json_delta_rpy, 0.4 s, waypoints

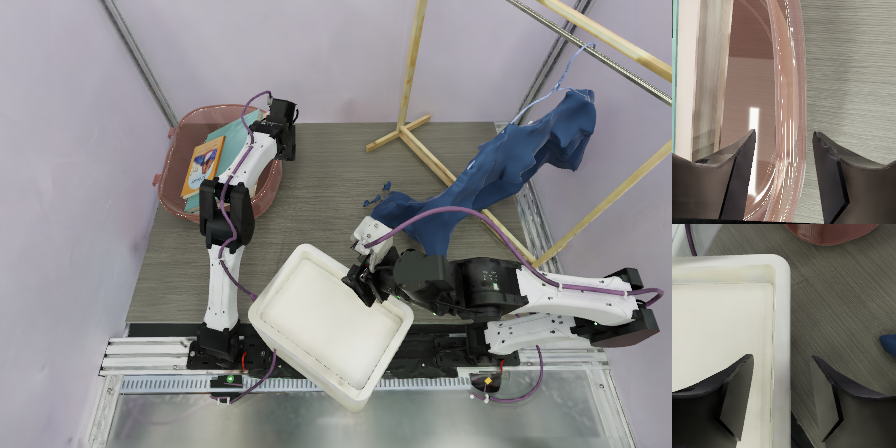R 95 -2 315, 53 74 -41, 82 -57 2, 49. L 560 208 94, 61 16 -78, 5 -98 -17, 44. Camera -171 22 956, 49 1 -87, -1 -100 -2

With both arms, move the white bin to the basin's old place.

{"right": {"position": {"x": 0.0, "y": 0.2, "z": 0.1}, "grip": 0.56}, "left": {"position": {"x": -22.1, "y": -7.7, "z": 39.4}, "rotation": {"roll": 0.7, "pitch": 1.0, "yaw": -0.6}, "grip": 0.52}}
